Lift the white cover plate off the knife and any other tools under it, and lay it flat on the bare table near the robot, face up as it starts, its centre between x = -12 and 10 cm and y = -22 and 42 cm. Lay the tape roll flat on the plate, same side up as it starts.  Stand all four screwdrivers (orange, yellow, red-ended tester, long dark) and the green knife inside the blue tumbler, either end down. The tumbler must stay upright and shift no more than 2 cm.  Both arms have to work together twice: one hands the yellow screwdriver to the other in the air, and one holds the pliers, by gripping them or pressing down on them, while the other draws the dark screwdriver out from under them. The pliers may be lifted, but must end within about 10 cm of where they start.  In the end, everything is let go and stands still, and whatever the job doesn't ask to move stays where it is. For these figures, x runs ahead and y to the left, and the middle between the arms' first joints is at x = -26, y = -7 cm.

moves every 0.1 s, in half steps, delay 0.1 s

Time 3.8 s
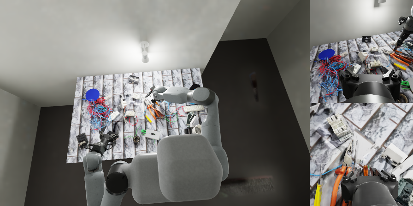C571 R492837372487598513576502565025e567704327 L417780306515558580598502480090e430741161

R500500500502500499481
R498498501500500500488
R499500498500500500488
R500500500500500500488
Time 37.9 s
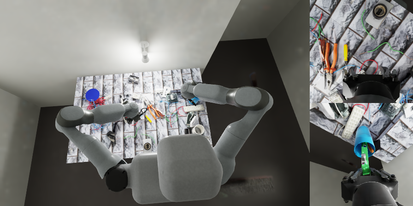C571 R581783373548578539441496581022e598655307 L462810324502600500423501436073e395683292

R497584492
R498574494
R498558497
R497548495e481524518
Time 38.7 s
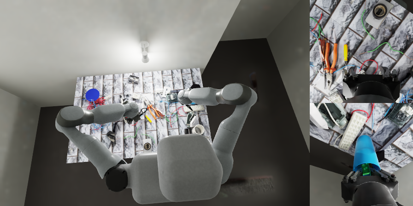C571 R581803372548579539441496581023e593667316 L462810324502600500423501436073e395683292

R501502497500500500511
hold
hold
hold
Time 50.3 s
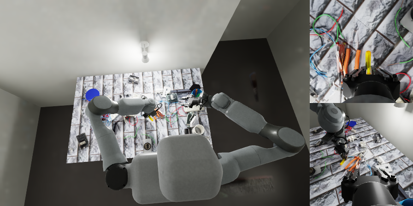C571 R536775349435572524539505592038e646689266 L488826337501600499427500432016e420697311

L560400534500480476490
L580412547498470465490
L587420557497466461490
L588424561497464461490
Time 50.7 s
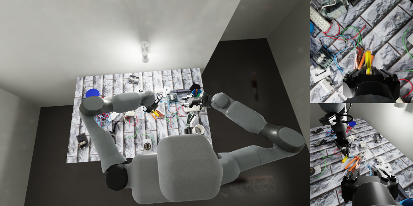C571 R536775349435572524539505592038e646689266 L499806343520598498440511421016e414692308

L586430555496466462490
L584430556496466462490
L572440548497470468490
L559450540498476472490
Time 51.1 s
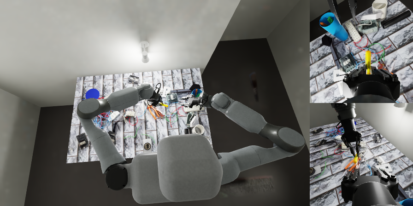C571 R536775349435572524539505592038e646689266 L516791356547588504468522408016e410697306

L541464525499484481490
L525476519499490488490
L514486510498496494490
L506492505
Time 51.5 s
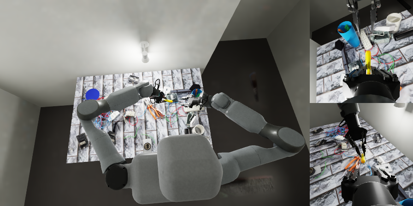C571 R536775349435572524539505592038e646689266 L521786360555583507478523405016e409700305

L506492501
L507492500
L507494500
L506494501
L504496499
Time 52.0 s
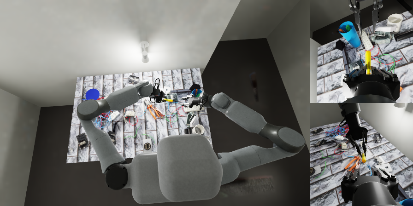C571 R536775349435572524539505592038e646689266 L521786360555583507478523405016e410700305

L503496501
hold
hold
hold
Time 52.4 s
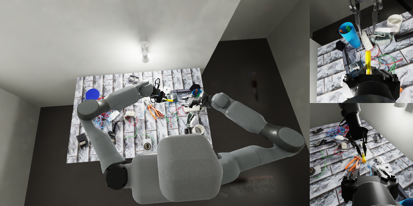C571 R536775349435572524539505592038e646689266 L521786360555583507478523405016e410700306

hold
R492504503
R485508506
R470518509
R456526510
R455530509
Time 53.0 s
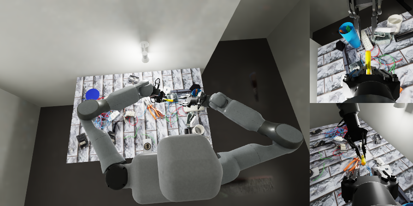C571 R531778351435572525540505591038e643687272 L521786360555583507478523405016e410700306

R458528507
R464524508
R466524506
R472520505
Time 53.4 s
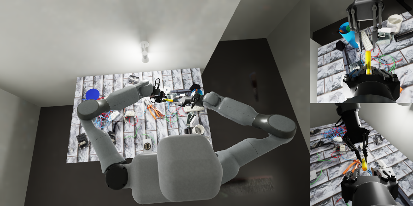C571 R525781353435572525540505592038e639685281 L521786360555583507478523405016e410700306

R478516503
R487510502499500498462
R493506500499500498462
R497502499498500501474
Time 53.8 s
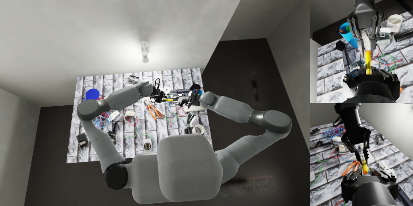C571 R521784354435572524540505592021e636684285 L521786360555583507478523405016e410700306

R499502498498500501485
R499502498500500500485
R499502498500500500485
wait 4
L502500499500500500524
L502500499500500500524
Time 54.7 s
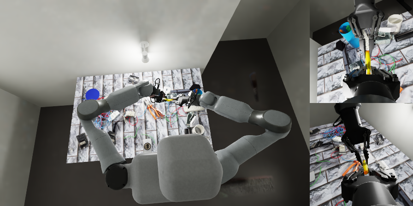C571 R521784354435572524540505592016e636684285 L521786360555583507478523405018e410700306

L500500500500500500520
L498502501501500502505
hold
hold
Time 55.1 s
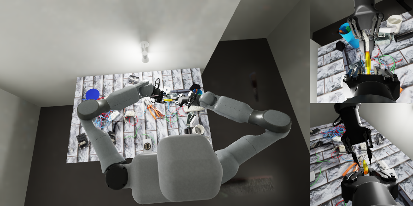C571 R521784354435572524540505592016e636684286 L522785360555583507478523405038e409700305

hold
L493494500
L487484499
L469464497
L456448496
R508494504499496496490 L423458497500506510500
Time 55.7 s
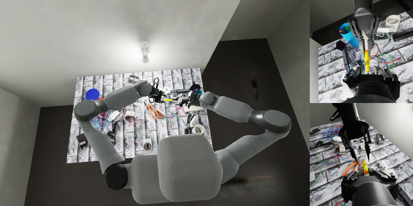C571 R521784354435572524540505592016e636684285 L517781359555584507477523405038e407697304

R517488508500494493490 L397480495501514519500
R541474521503488486490 L381516499501516526500
R559464525501482480490 L380538497499518530500
R578444544504474471490 L378548496499520530500
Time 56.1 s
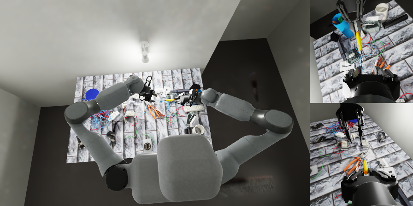C571 R528781355440578517531503595016e635679285 L495781358540592501462517409038e401689299

R590434550504468463490 L376546500499518530500
R593428555505466461490 L378546498499516530500
R592430553505464458490 L382544498498518528500
R590436550505464458490 L398538497497514524500
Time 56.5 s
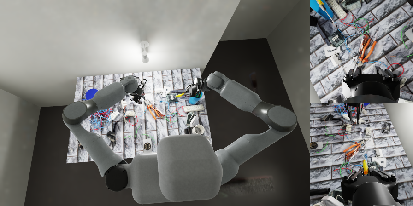C571 R544771360458590505509498600016e630669287 L475790357522598497448509415038e400686298

R586442548505464458490 L415532500499510520500
R583454540503464459490 L444520499499508513500
R582460536503464459490 L464512498498504508500
R579470531503464459490 L483504500
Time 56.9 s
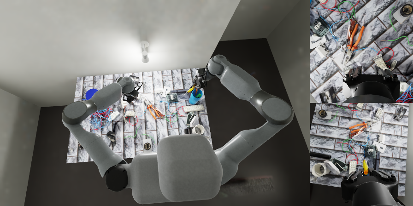C571 R563762367485599500480497598016e620657293 L461796356510599495442501419038e400686297

R575478529502466460490 L493502500
R560500520502472467490
R545520513502480474490
R524530503500490486490e470486513
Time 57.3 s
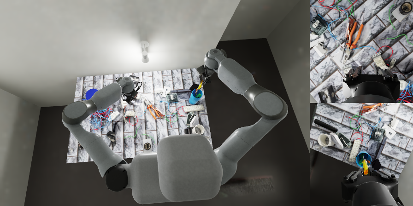C571 R578760372512599501457504590016e611651297 L460796356508600495441501419038e400686297

R508530497497496495490e475488512
R503516498
R501504502
hold
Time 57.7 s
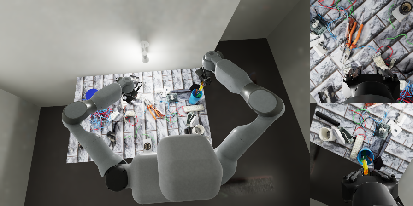C571 R579764372514599500456506589016e608650298 L459796356508600495441501419038e400686297

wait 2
R500514500
R500524500
R503550498
R502570496
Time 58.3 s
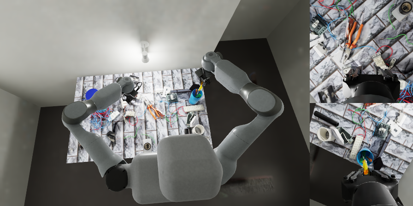C571 R579767372513599501456505590016e607652300 L459796356508600495441500419038e400686297

R503586491
R502590489
R502590489
R501590487
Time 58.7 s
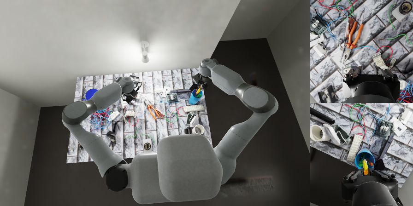C571 R579783372513599501456505590016e607658304 L459796356508600495441500419038e400686297

R500580490
R502572492
R502556496
R502546496
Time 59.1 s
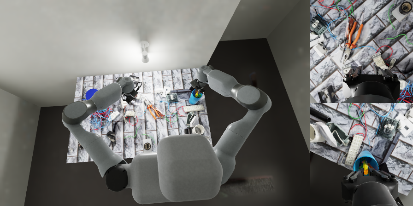C571 R578798370513599500456506590016e605664309 L459796356508600495441500419038e400686297

R501534497
R502528499
R503516501502500499514
R503506501502500499512
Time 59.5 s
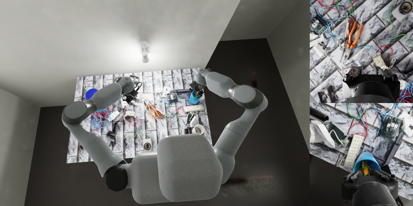C571 R578805370513599501456506590017e604668311 L459796356508600495441500419038e400686297

R502500499500500500510
hold
hold
hold
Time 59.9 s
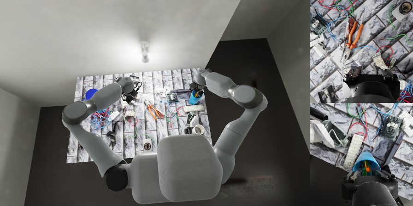C571 R578805370513599501456505590027e604668311 L459796356508600495441500419038e400686297

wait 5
R500490500
R500478500
R498450501
R497428502
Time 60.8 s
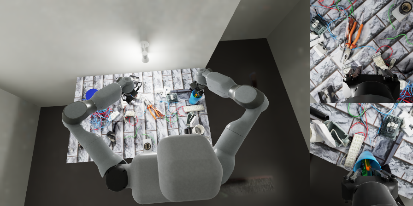C571 R579802370514599500456506590027e605666309 L459796356508600495441500419038e400686297

R491400504502502503500
R487382502502504503500
R454416483506522515500
R423462465510538529500
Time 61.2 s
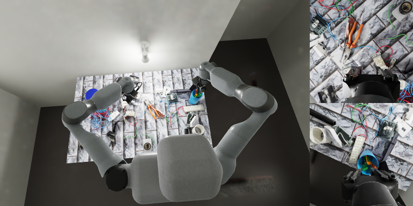C571 R577783369512599500460505591027e609659303 L459796356508600495441500419038e400686297

R417506445506542534500e573526455
R417520445506544534500e576542458
R416534444508544536500
R416542441505542535500
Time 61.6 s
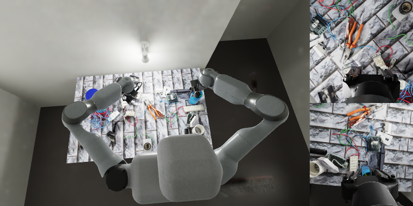C571 R560783361490599507491492599027e620662295 L459796356508600495441500419038e400686297

R418554440502542535500
R421562445504544534500
R425576443504544534500e533568487
R425586440504544534500e517566500
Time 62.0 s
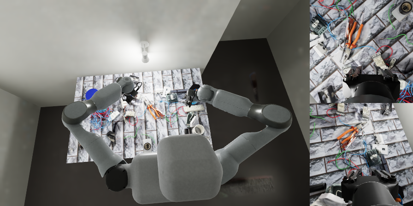C571 R540794353468592522529488595027e631678290 L459796356508600495441500419038e400686297

R431596441503542532500
R431604438500542532500
R433604441500542532500
R430606436500540532500
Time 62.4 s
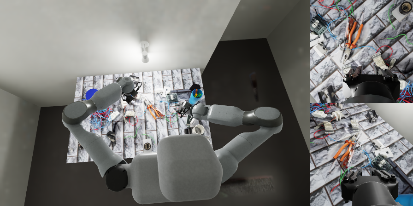C571 R528808348457582538557492582027e632691293 L459796356508600495441500419038e400686297

R438596441498532526500
R447584444496526519500
R462556465497518514500
R473540470496508508500
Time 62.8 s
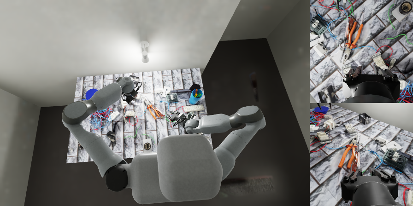C571 R517823341453573550575503566027e625709300 L459796356508600495441500419038e400686297

R488518489
R497508495
hold
hold
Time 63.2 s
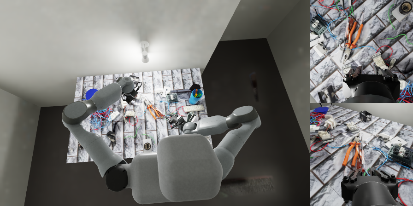C571 R515827339453573550576505565027e623713301 L459796356508600495441500419038e400686297

R495512506
R489522512
R482532517
R479536519
R481530515
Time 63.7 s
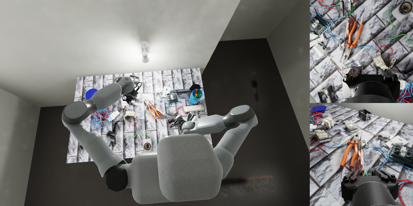C571 R514831342453573550576505564027e620716303 L459796356508600495441500419038e400686297

R482524512
R484518508
R486516507
R489512502500498500473
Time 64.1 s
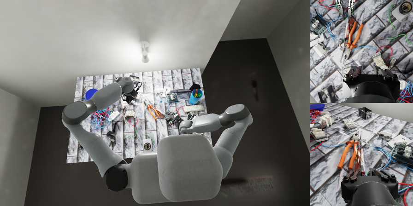C571 R511836345453573550576505564027e616719306 L459796356508600495441500419038e400686297

R493504500500498500473
R496502498500500500484
R499500498500500500490
R499500498500500500490
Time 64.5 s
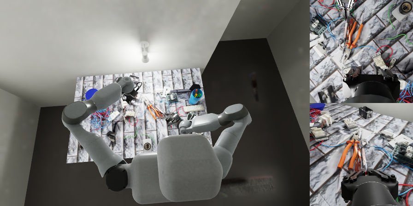C571 R510836345453573550576505565011e615720306 L459796356508600495441500419038e400686297

R499500498500500500490
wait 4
R499490498
R499478498
R503448505
R510422510501498497490
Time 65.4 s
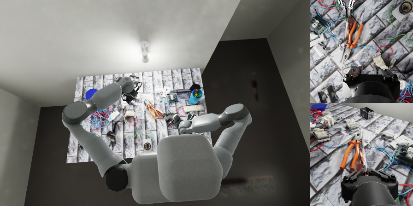C571 R509834344453573549576505565011e616717306 L459796356508600495441500419038e400686297

R536400521499490491490
R561388529497482485490
R591390549497478478490
R600396555496472473490
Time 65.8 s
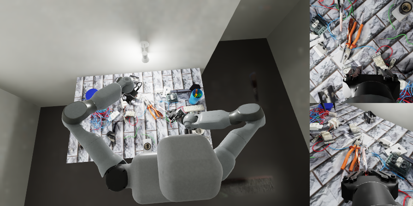C571 R517817344454579540567501574011e625702300 L459796356508600495441500419038e400686297

R606396566497470471490e547410434
R603396570497468471490e525414451
R597392574497466468490
R594394574496466466490
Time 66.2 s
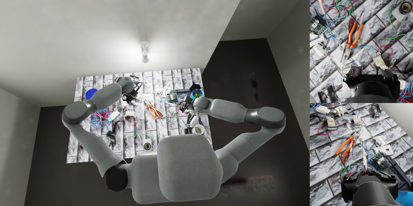C571 R536800351464590523545495589011e632683291 L459796356508600495441500419038e400686297

R583392576496462466490
R582394575496460462490e420370525
R576396572496460462490e399368530
R575396570498460458490
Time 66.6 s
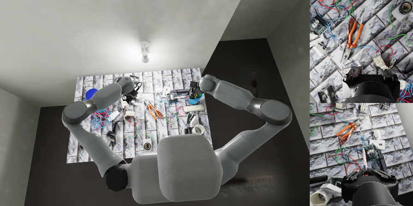C571 R555779363485598508512494599011e621661293 L459796356508600495441500419038e400686297

R569406562500460457490
R559414554500460457490
R553424542502462457490
R548430535507462457490
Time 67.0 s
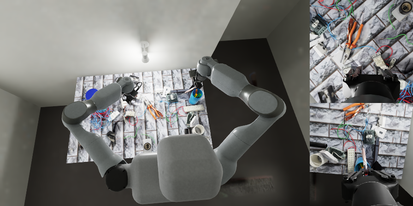C571 R567765371509599506485496599011e605647297 L459796356508600495441500419038e400686297

R540444519511462456490
R536454510514464457490
R530468494514464457490
R528474488515466458490
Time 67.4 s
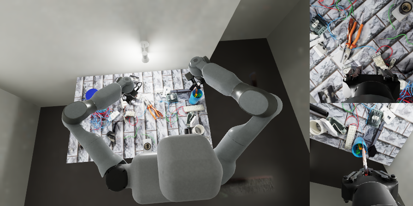C571 R577754375539589523455497589011e593637295 L459796356508600495441500419038e400686297

R523496484512472465490
R520514484511476473490
R513526487506486484490e490502507
R508528490501496494490
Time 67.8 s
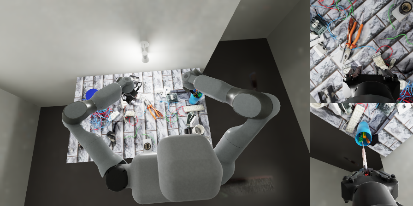C571 R581755373549579536441500581011e587632293 L459796356508600495441500419038e400686297

R501518497
R502508499
hold
hold
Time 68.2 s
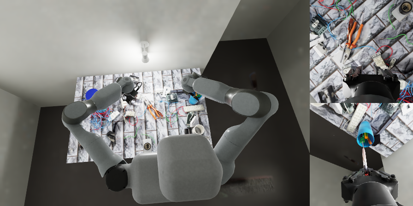C571 R581758372550578537440501580011e587634295 L459796356508600495441500419038e400686297

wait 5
R500510500
R499522498
R499552496
R500574493
R501590487
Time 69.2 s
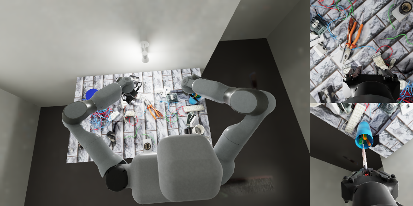C571 R581764373550578538440499580011e587637298 L459796356508600495441500419038e400686297

R502592489
R500594490
R502594492
R500584490
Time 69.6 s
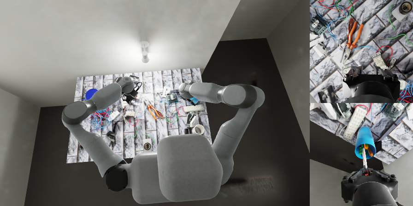C571 R581784372550578538440499580011e585648308 L459796356508600495441500419038e400686297

R502576492
R499558496
R499548496
R499536498
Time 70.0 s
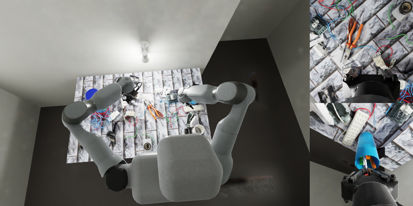C571 R581795371550578537440500580011e583656314 L459796356508600495441500419038e400686297

R498530497e481518515
R497516499499500498514e481508508
R502506499499500498513
R502500499500500500511
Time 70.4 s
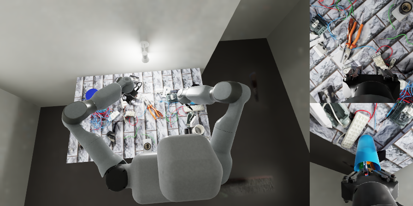C571 R581800371550578537440500580020e581659316 L459796356508600495441500419038e400686297

hold
hold
hold
hold
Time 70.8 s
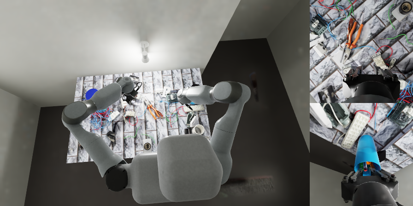C571 R581800371550578537440500580022e581659316 L459796356508600495441500419038e400686297

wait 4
R499488498
R497478499
R496448498
R492424496
